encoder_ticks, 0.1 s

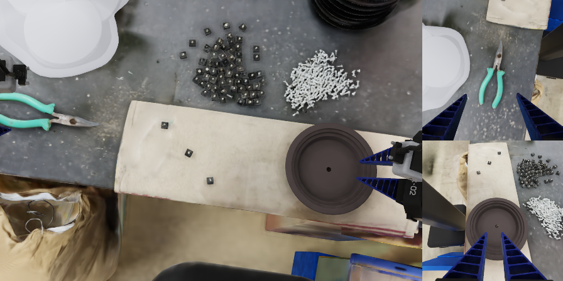R joints 80 -111 -78 -115 35 -56 9, 304 -230 108, 7 68 -73, 100 -8 1, 24. L joints 31 110 34 -112 125 61 154, 333 308 98, 15 -41 -90, -98 -19 -7, 81. Camera 158 28 875, 20 -4 -98, 13 -99 6
2956,784,1162,741,2445,1415,2150,24,2401,3297,2437,778,3468,2739,3803,81

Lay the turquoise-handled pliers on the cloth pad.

2955,769,1162,730,2452,1435,2168,24,2437,3336,2452,774,3466,2715,3805,80
